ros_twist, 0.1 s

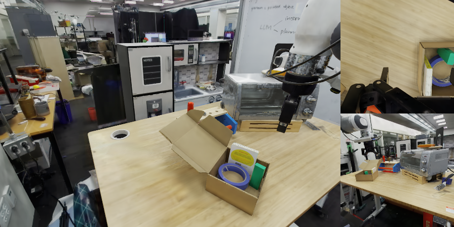R 477 90 205, 2 -4 -100, -34 94 -4, 84. Camera 266 634 475, 76 -47 -44, -52 -85 0

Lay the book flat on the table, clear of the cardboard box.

twist: {linear: {x: 0.004, y: 0.120, z: -0.051}, angular: {x: 0.05, y: 0.02, z: 0.16}}
gripper: {position: 0.084}
